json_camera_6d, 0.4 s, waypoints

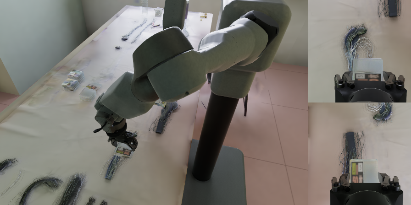R 34 -16 1137, -14 91 39, -94 -24 24, 70. L -122 195 897, 5 60 80, 96 19 -20, 76. Camera 824, 1 -75 -66
{"right": {"position": [0.034, -0.016, 1.137], "rotation": [-0.318, 0.329, -0.889, -0.938, -0.245, 0.245], "gripper": 0.070}, "left": {"position": [-0.122, 0.195, 0.897], "rotation": [0.279, -0.772, 0.571, 0.959, 0.195, -0.205], "gripper": 0.076}}

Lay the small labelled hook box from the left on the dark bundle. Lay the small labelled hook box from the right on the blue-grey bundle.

{"right": {"position": [0.036, 0.023, 1.100], "rotation": [-0.287, 0.332, -0.899, -0.950, -0.216, 0.223], "gripper": 0.054}, "left": {"position": [-0.152, 0.197, 0.909], "rotation": [0.269, -0.774, 0.574, 0.962, 0.190, -0.194], "gripper": 0.060}}
